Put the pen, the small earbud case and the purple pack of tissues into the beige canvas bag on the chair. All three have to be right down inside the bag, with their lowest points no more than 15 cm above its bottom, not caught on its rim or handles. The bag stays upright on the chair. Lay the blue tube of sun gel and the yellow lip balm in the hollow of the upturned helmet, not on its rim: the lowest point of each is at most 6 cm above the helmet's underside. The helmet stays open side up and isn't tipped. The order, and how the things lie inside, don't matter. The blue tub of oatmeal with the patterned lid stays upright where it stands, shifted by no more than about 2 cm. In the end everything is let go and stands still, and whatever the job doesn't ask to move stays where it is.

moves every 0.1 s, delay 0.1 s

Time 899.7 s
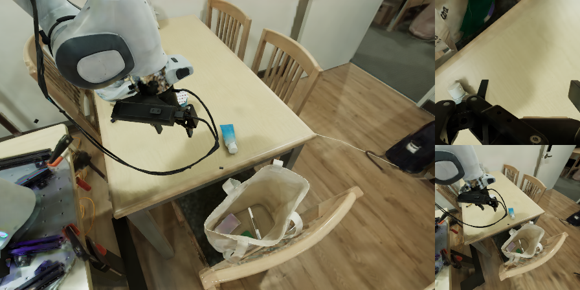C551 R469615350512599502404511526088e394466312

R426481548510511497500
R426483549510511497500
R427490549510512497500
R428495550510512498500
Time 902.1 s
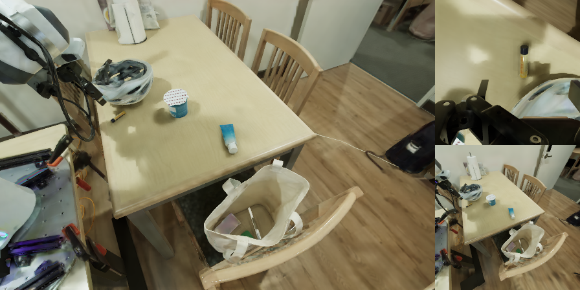C551 R397623397516597518421501562088e389468325

hold
hold
hold
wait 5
R501506501501500500460
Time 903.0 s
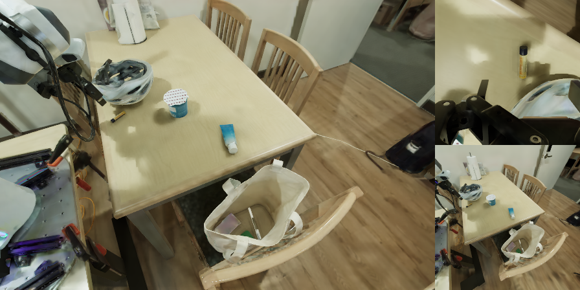C551 R396623397516597518421501561088e390468326

R501514503501499500460
R503534508500498501460
R505552514499497501466
R506564517499498502476
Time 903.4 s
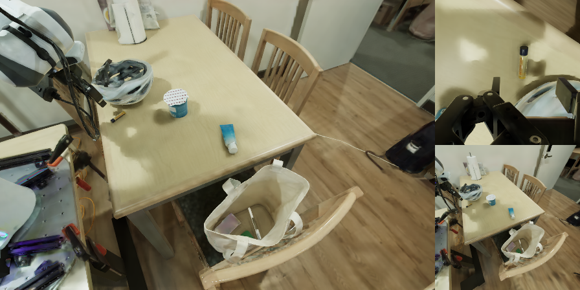C551 R397627397516596521419501558055e394472330

R506570519498499502486
R505566518
R504558516
R503544512
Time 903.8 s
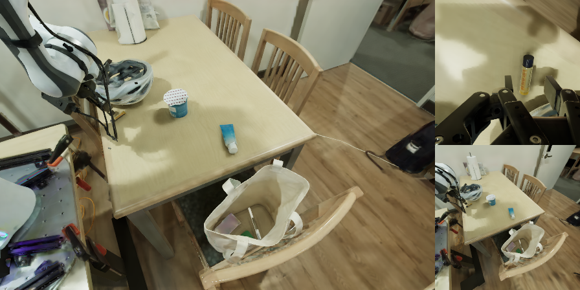C551 R399643401515597520418501557041e406483340

R503533509
R503522506
R504514504
R504509502
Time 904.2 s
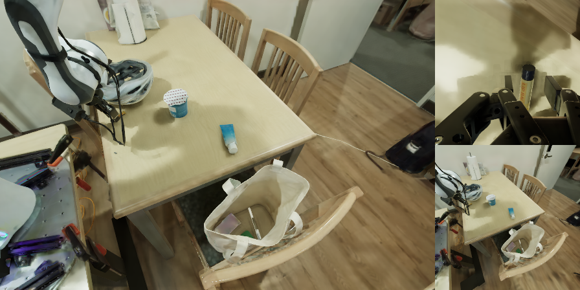C551 R398649403513597520418500557041e411489345

R504507501
R503506500
R503506499
R502506499
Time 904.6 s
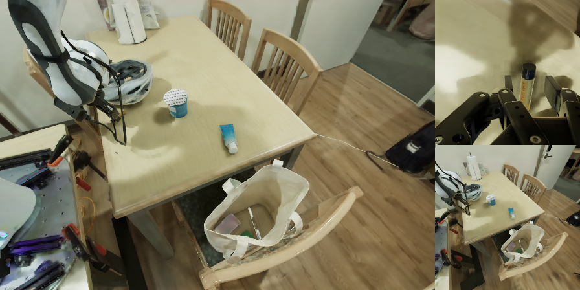C551 R399650404514597520418500557041e412490345

R501505499
R500503500
hold
hold
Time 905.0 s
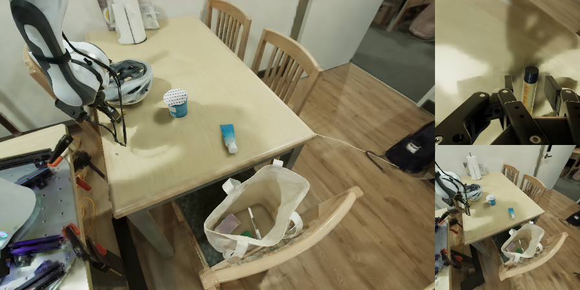C551 R399652404515597519418501558041e412491346

hold
hold
R500499499500500500460
R500498499500500500460
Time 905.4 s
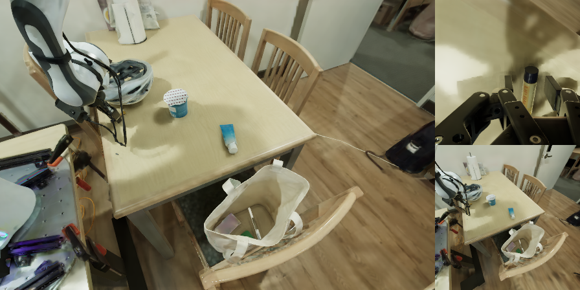C551 R399652404515597519418501558037e412491346

R500498499500500500464
R500498499500500500474
R500498499500500500483
R500498499500500500486
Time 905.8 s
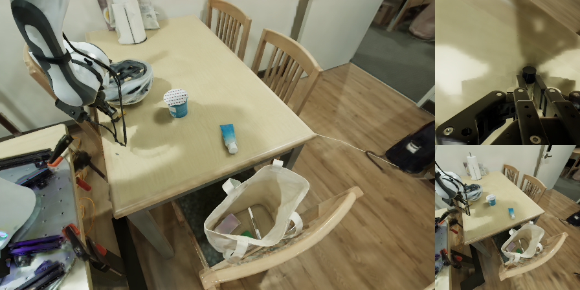C551 R399652404515597519418501558014e412491346

R500498499500500500486
R500498499500500500486
hold
hold
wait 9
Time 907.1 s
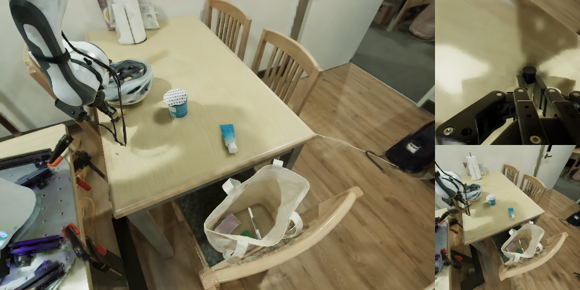C551 R399651403515597519418501558014e411491346

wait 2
R501493498
R503484495
R506463488
R509444482
R511424480
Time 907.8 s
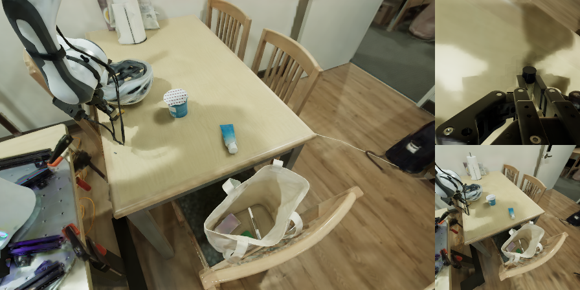C551 R400646402514597519419500558014e407485341

R512411479
R510404488500494497490
R508401495499490497490e388443419
R507412512496477496490e401459435
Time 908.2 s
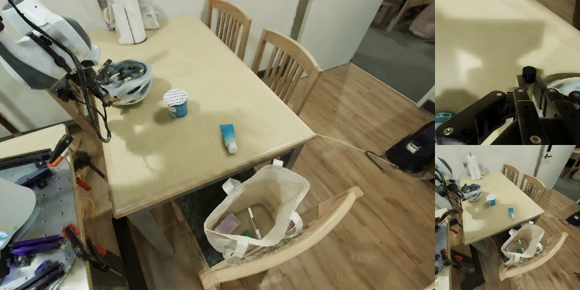C551 R402626400513597519419499559014e396472330

R507419528493464497490e419472450
R508428543491452498490e445483469
R508436556489441499490e468492487
R503447568487432501490e492500505
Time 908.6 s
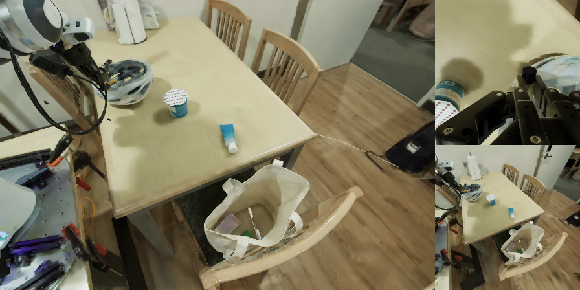C551 R406611405515597518411505546014e382465320

R498456581487425503490e513509521
R495471591487421506490e534518538
R493485596488420508490e551528552
R493502593489426510490e561535560
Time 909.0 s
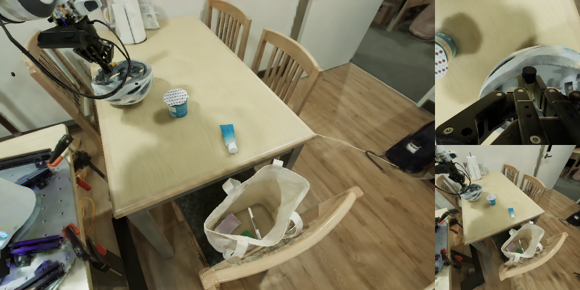C551 R409602415512598515401511508014e380465320

R494518586491435511490e567542564
R496526570493451511490e561541558
R497530551495468510490
R498525532497482507490
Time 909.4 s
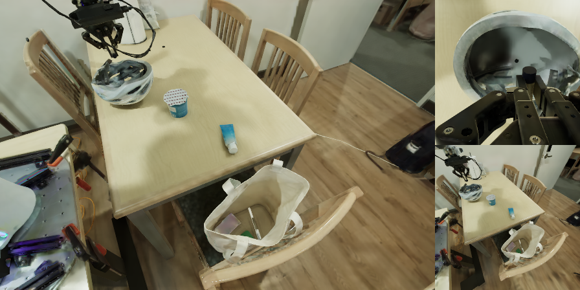C551 R408602436499599510414504449014e391471331

R498516520498489504490
R499509513498493502490
R499505509498495501490
R500504507498496501490
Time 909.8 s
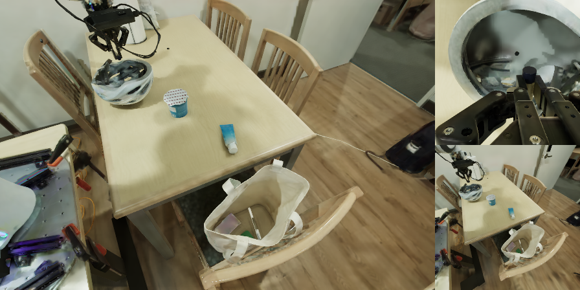C551 R408605439496599510417502444014e396475336

R500504506498496501490
R501505506499497502490
R500505505
R500504503
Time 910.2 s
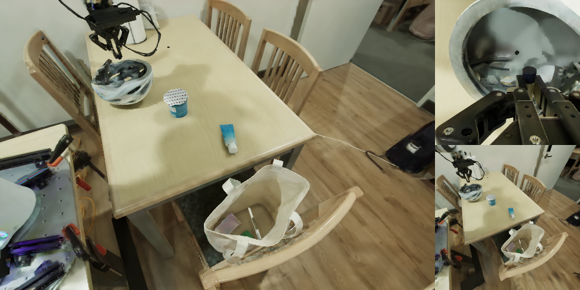C551 R408605441495600508419501442014e397476337

R500502501
hold
R501498499
R501498498
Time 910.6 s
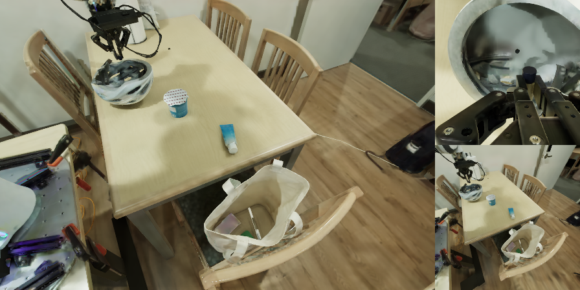C551 R408607442494599508419499441014e398477338

R501498498
R501498498
R500499497
R500499498
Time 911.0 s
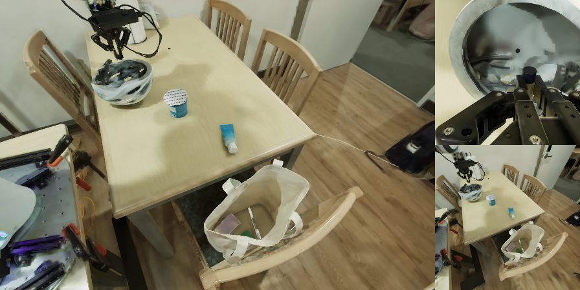C551 R408606442493599508419499441014e398477338

R500499498
R500499498
R500506498500503499490
R501512498500505499490
R502530499500509499490
R503547500500512499490
R501561503501511500490
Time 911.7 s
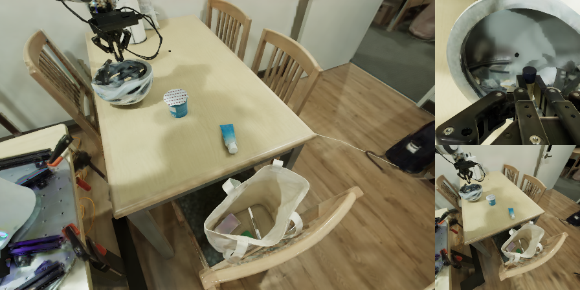C551 R409610440495600507416499445014e400479340

R498568504502509500490
R497564505502507500490
R497558506502505500490
R498547507503504500490
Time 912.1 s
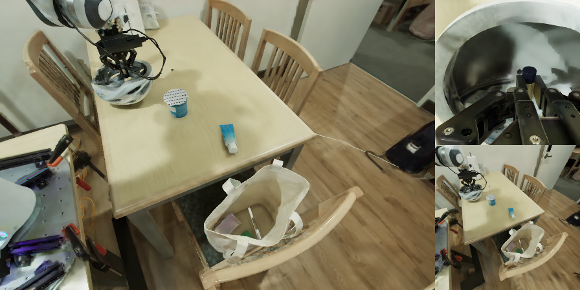C551 R409628438494600506413498450014e403486346

R500538509503503499490
R501528510503503499490
R501521510502503499490
R500514510502503499490
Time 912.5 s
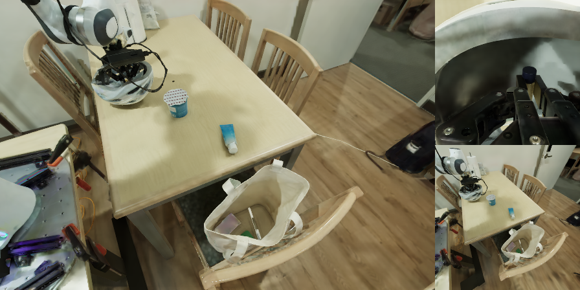C551 R409636437494600506413498451014e405490350

R500510510503502499490
R500508509503502499490
R500508508503502499490
R500508508502502499490
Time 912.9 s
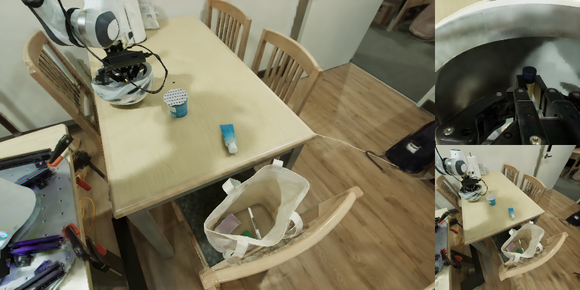C551 R409637438494600507413498451014e405491351

R500508507502502499490
R499507506
R499505505
R500503503
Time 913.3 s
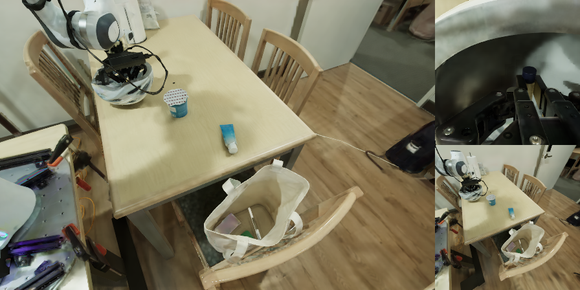C551 R408639439495600508412499452014e405492352

R501500502
hold
hold
hold
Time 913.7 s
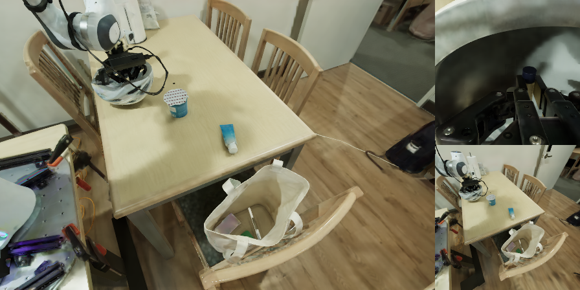C551 R409639440495600509412500452014e405493353

R500499498
R500499498
R500499498
R500499498
R500499498
R500499498
R500499498500500500520
R500499498500500500520
R500499498500500500519
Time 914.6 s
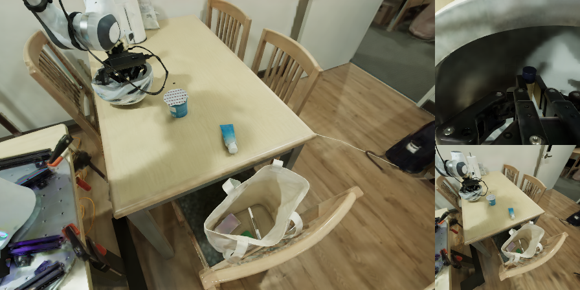C551 R409639440495599509412500452019e405493353

R500499498500500500510
R500499498
R500499498
R500499498
R500499498
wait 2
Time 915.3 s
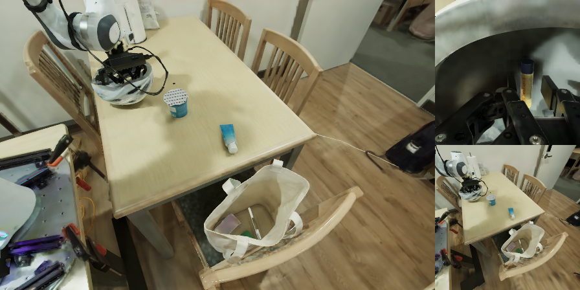C551 R409639440495600508412500452034e405493353

hold
hold
hold
hold
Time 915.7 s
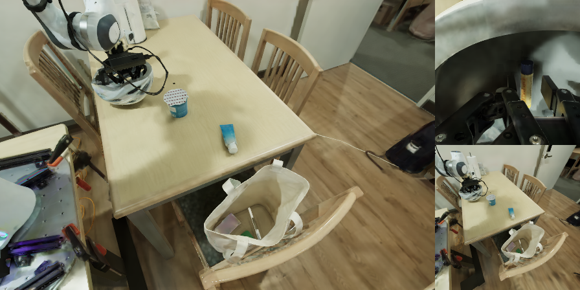C551 R409639440495600508412500452034e405493353

hold
hold
R499491502500500500540
R499482502500500500540
R501459503500500500540
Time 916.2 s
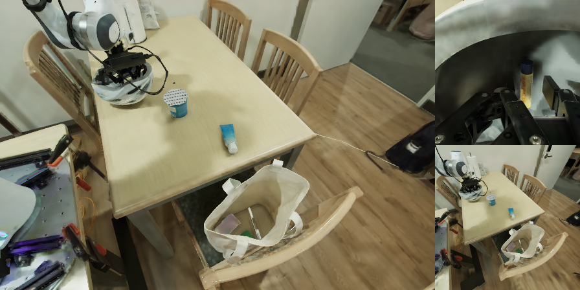C551 R409638440495599509412500452047e405491351

R503439501499501500540
R520429490495502500532
R535427479492504500523
R554449465490505500514
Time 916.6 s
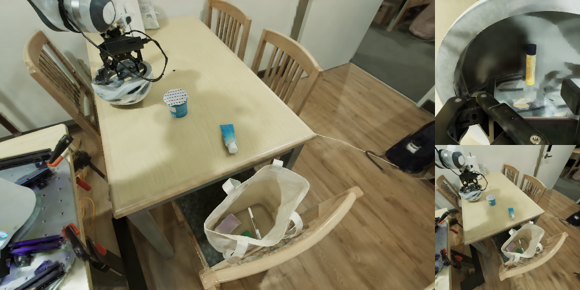C551 R412623442497600509411502454079e403485346

R565473457489506500500
R569497453488506501500
R570511454488506502500
R570517457488506502500
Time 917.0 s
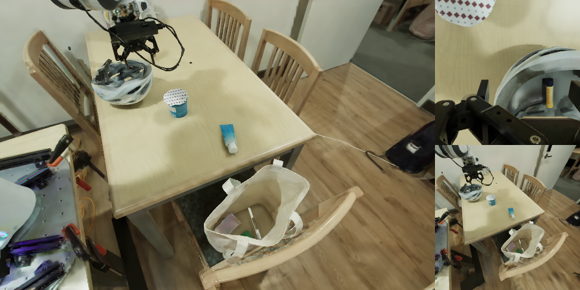C551 R433613428501600499408501461088e403479337

R571517462489506501500
R573518466489505501500
R575520467489505500500
R577521468488505500500
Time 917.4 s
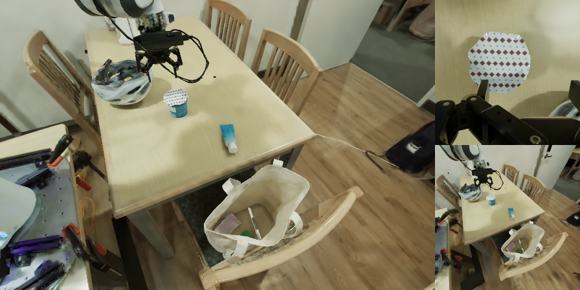C551 R456616413502599489405499469088e409481335

R578522468488505500500
R578523468488505499500
R579524468489505499500
R578524468489505499500
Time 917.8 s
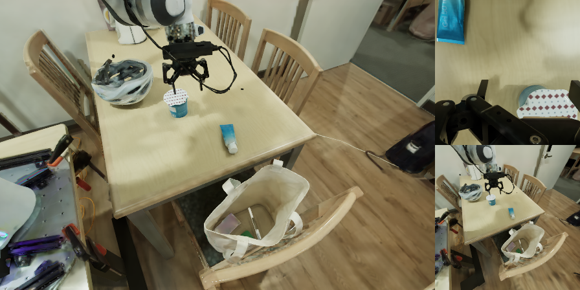C551 R479620399504597478403499477088e417487336

R578524469489505499500
R570522473489504499500
R562521478490504500500
R546519487492502501500
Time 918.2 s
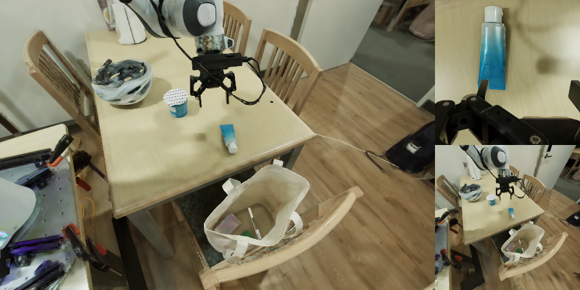C551 R501624387506595469401502485088e424496337

R534517493494501501500
R520513500496499502500
R510511503497499502500
R504508504497498503500
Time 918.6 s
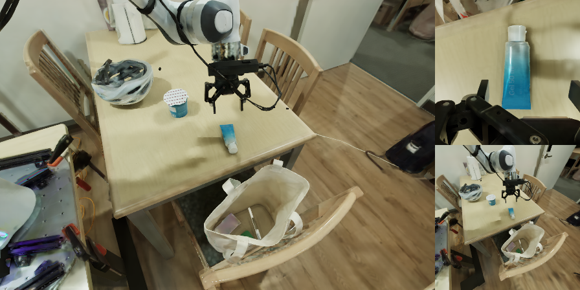C551 R511627383507593465401503488088e429502339

R501507504497498503500
R500507504498498503500
R500508504498498503500
R500507504498498502500
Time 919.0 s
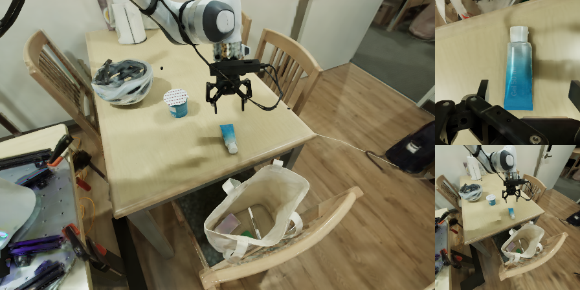C551 R512627382506593464401502487088e429504339

R500506504
R500503504
hold
R501498500
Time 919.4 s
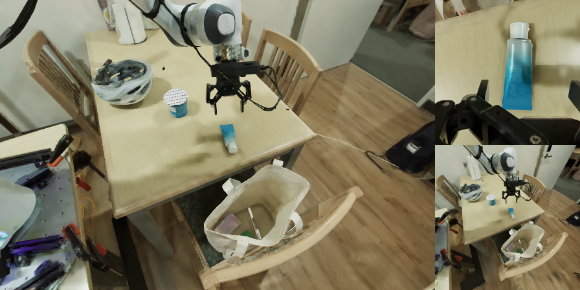C551 R511629384506592462401500485088e430506340

R500497498
R499498498
R499499498
R499499498
R498499498
R498499499
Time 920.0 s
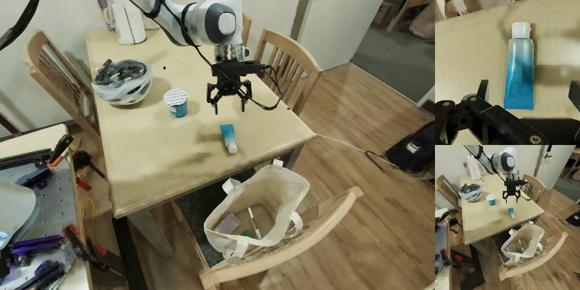C551 R512629384506592462401500486088e430507341

R498499499
R498499499
R498505497501501501482
R499511495501501501482
R500527489501501501486
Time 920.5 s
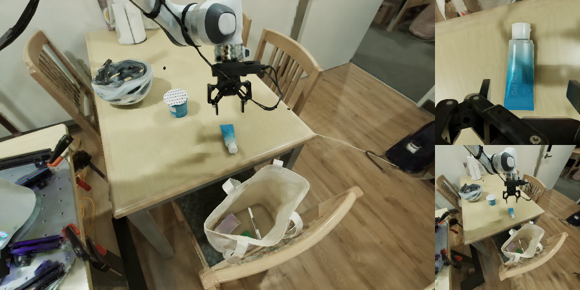C551 R512629383506592462401500486075e431507341

R502541486
R504550485
R506554486502501499500
R506548489
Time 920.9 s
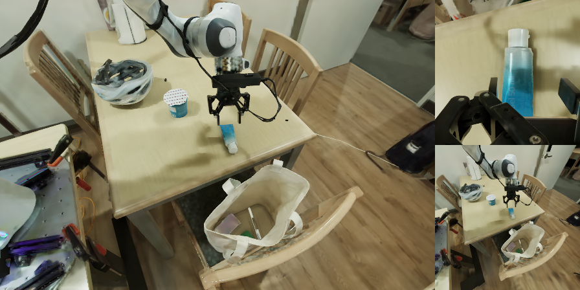C551 R511640377503592461401498487070e432510341

R507541492502501498500
R507529497503500498500
R508521500503500497500
R508514503502500497500
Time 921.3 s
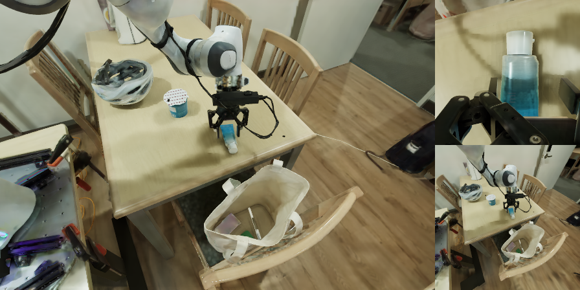C551 R511649374502592461401497487070e434515341

R508511503502500497500
R507509504502500497500
R508508505502500497500
R507508504502500497500
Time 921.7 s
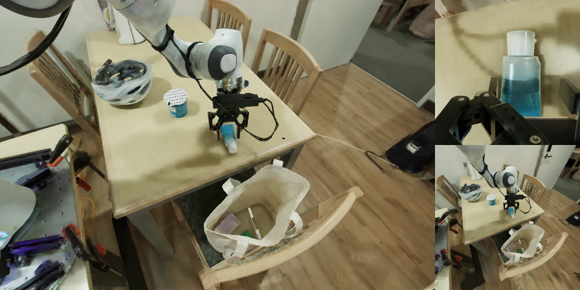C551 R511650374502592461401497487070e435516341

R507508504502500497500
R507508504502500497500
R506507503
R504505502
R503503502
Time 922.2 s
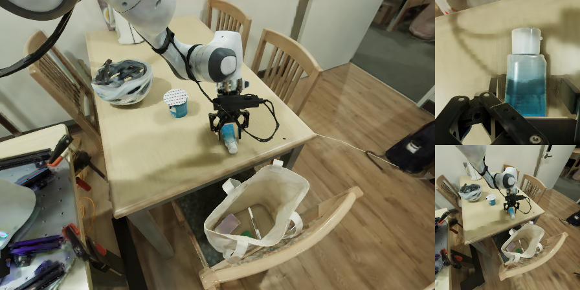C551 R512651374504593463401499487070e435516341

R502500503
R500499503
R499499502
hold
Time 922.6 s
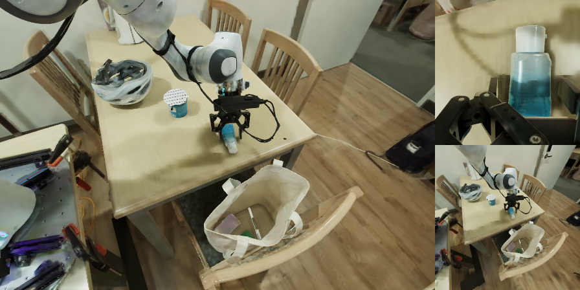C551 R513652375505593463401501487070e436517341

hold
hold
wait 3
R499499499499500501460
R499499499499500501460
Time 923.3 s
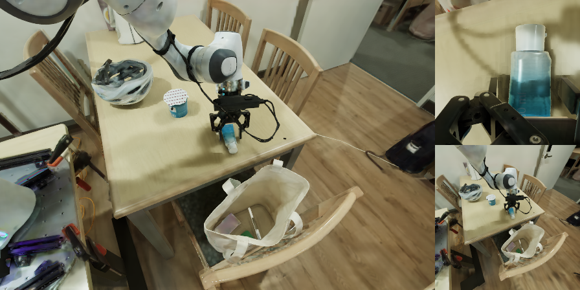C551 R513652375505593463401501487068e436517340

R499499499499500501460
R499499499499500501460
R499499499499500501460
R500499499499500500460
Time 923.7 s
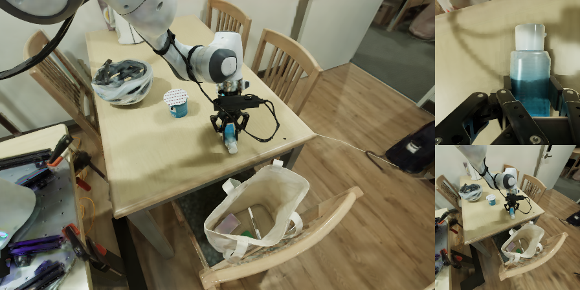C551 R513652375505593463401500487043e436517340

R500499500500500500460
R501499500500500500460
hold
R500490500
R500481501
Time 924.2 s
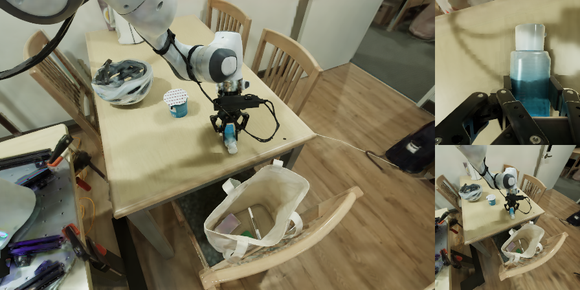C551 R513652375505593463401500487043e436517340

R492460505501499501490
R484440508502498502490
R463432518505496503490
R444431524507494505490
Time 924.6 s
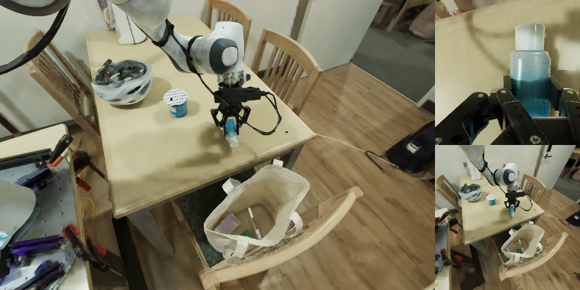C551 R513644378505593463401501487043e434513340

R424442528509493507490
R413454530510492509490
R409463530510491508490
R410468530511491508490
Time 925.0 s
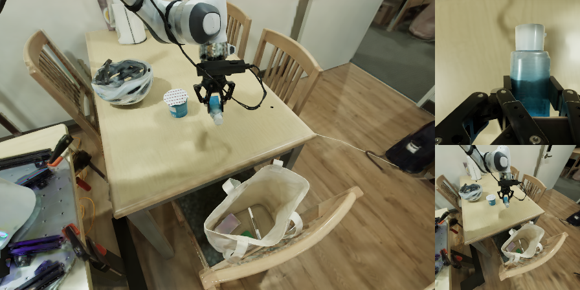C551 R496628390503596471402497480043e426498337

R413470531513491506490
R416471532514491506490
R418470531514491505490
R419469531513491504490
